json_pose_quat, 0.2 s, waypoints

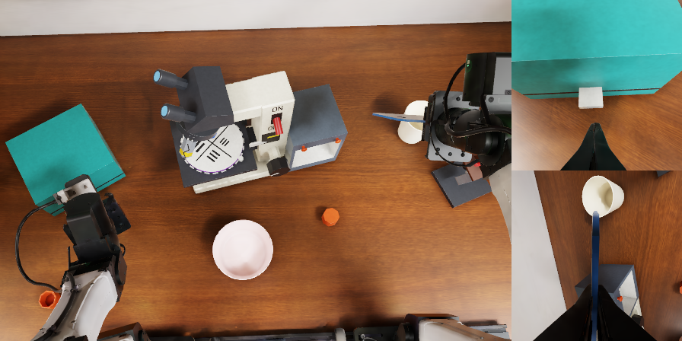R 348 -268 262, 54 -3 -84, -84 9 -54, 4. L 282 349 63, 66 37 -66, 48 -88 -2, 0. Camera 24 44 888, 37 -3 -93, -4 -100 1
{"right": {"position": [0.348, -0.268, 0.262], "rotation": [0.198, -0.645, 0.711, -0.201], "gripper": 0.004}, "left": {"position": [0.282, 0.349, 0.063], "rotation": [0.109, -0.883, -0.222, -0.399], "gripper": 0.000}}

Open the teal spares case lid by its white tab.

{"right": {"position": [0.348, -0.268, 0.263], "rotation": [0.198, -0.645, 0.710, -0.200], "gripper": 0.000}, "left": {"position": [0.280, 0.354, 0.062], "rotation": [0.117, -0.879, -0.232, -0.400]}}
